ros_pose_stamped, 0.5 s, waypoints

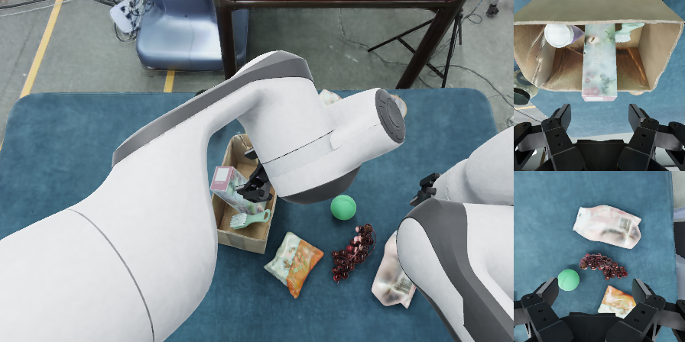R 405 -298 253, 0 0 -100, -98 19 0, 85. L 506 13 250, 11 55 -83, -98 19 0, 67. Camera 248 -17 867, 39 2 -92, 3 -100 0
right_pose: {position: {x: 0.4050, y: -0.2985, z: 0.2533}, orientation: {x: -0.634, y: 0.773, z: -0.001, w: 0.001}}
right_gripper: {position: 0.0846}
left_pose: {position: {x: 0.5059, y: 0.0127, z: 0.2500}, orientation: {x: -0.607, y: 0.738, z: 0.186, w: 0.227}}
left_gripper: {position: 0.0667}

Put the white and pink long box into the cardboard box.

right_pose: {position: {x: 0.4050, y: -0.2986, z: 0.2533}, orientation: {x: -0.634, y: 0.773, z: -0.001, w: 0.000}}
right_gripper: {position: 0.0850}
left_pose: {position: {x: 0.4865, y: 0.0489, z: 0.3037}, orientation: {x: -0.626, y: 0.763, z: 0.101, w: 0.122}}
left_gripper: {position: 0.0847}
